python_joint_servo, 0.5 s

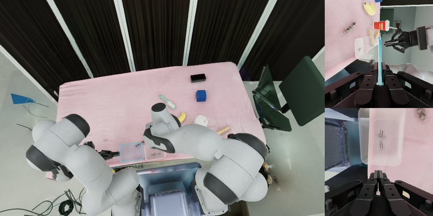R joints -1 -14 42 -154 20 129 -112, 250 -11 129, -23 -6 -97, 97 3 -24, 1. L joints 27 21 24 -149 -44 84 42, 223 278 124, 4 -99 -14, 2 -14 99, 6. Camera -114 18 1243, 48 -3 -88, -11 -99 -2
right.servo_j([-0.014, -0.243, 0.742, -2.694, 0.356, 2.258, -1.962])
right.gripper.move(0.001)
left.servo_j([0.469, 0.367, 0.417, -2.603, -0.760, 1.462, 0.740])
left.gripper.move(0.006)

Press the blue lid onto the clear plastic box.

right.servo_j([-0.003, -0.290, 0.739, -2.714, 0.387, 2.224, -1.996])
right.gripper.move(0.000)
left.servo_j([0.389, 0.274, 0.347, -2.765, -0.900, 1.583, 0.751])
left.gripper.move(0.000)
